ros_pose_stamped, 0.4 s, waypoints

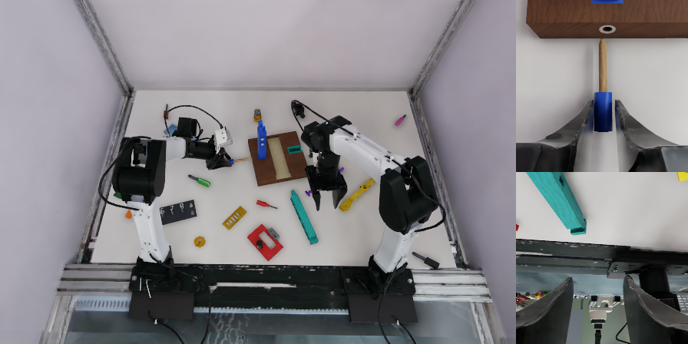R 199 -157 127, -25 -4 -97, 15 -99 0, 46. L 400 144 34, 19 -85 -49, -97 -22 1, 16. Camera -185 27 990, 49 1 -87, 1 -100 -1
right_pose: {position: {x: 0.1989, y: -0.1566, z: 0.1266}, orientation: {x: 0.989, y: 0.074, z: -0.128, w: 0.008}}
right_gripper: {position: 0.0458}
left_pose: {position: {x: 0.3996, y: 0.1436, z: 0.0338}, orientation: {x: 0.678, y: -0.536, z: 0.389, w: 0.319}}
left_gripper: {position: 0.0165}

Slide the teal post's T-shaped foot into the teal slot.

left_pose: {position: {x: 0.3981, y: 0.1371, z: 0.0340}, orientation: {x: 0.676, y: -0.538, z: 0.387, w: 0.323}}
left_gripper: {position: 0.0000}
